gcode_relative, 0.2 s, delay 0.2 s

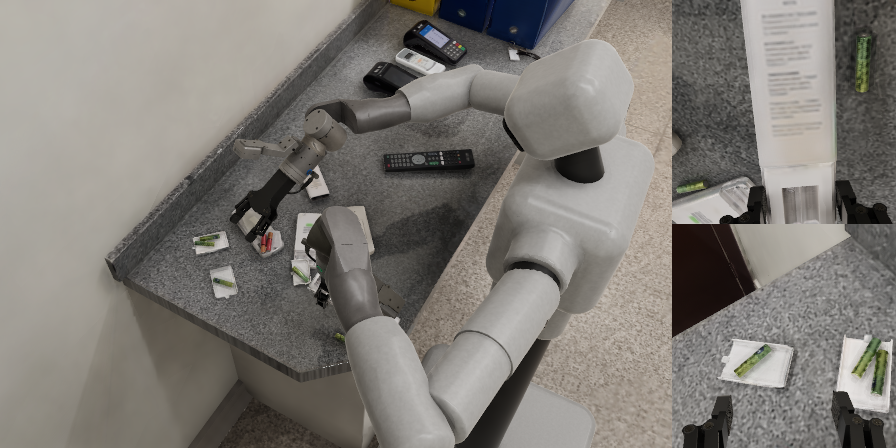R 560 159 88, 33 78 -53, 85 -49 -20, 64. L 327 214 96, 15 -25 -96, 10 97 -24, 45. Camera -9 853 1169, 29 -56 -77, -89 -46 0

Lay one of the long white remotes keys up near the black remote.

T1 G91 G1 X-25.0 Y-5.0 Z11.5 A4.7 B1.1 C5.2 S64.6
T2 G91 G1 X1.3 Y-3.3 Z11.4 A-4.0 B-4.8 C-2.6 S30.7
